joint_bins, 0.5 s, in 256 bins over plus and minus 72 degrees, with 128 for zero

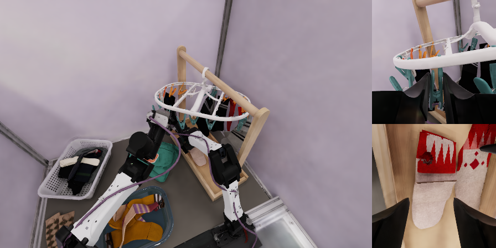R joints 9 117 94 -42 19 -9, 461 -297 78, 43 -25 -87, 15 -93 34, 61. L joints -52 115 117 17 -9 16, 410 -155 468, 70 -64 32, -61 -77 -20, 17. Camera -59 -41 916, 63 -26 -73, -38 -92 0

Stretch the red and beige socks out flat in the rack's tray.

128 128 127 129 128 128 179 128 128 128 128 128 128 35
